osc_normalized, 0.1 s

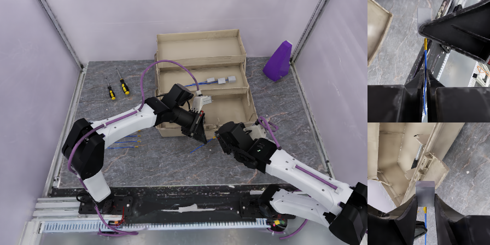R 232 -127 167, 75 7 -66, -57 -43 -70, 24. L 210 -67 171, -12 -80 -58, -56 -42 71, 2. Camera -166 -18 943, 50 3 -86, 2 -100 -2

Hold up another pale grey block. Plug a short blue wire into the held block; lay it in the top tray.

[0.000, 0.000, 0.000, 0.000, 0.000, 0.000, 1.00, 0.016, -0.021, 0.000, 0.000, 0.000, 0.000, 1.00]
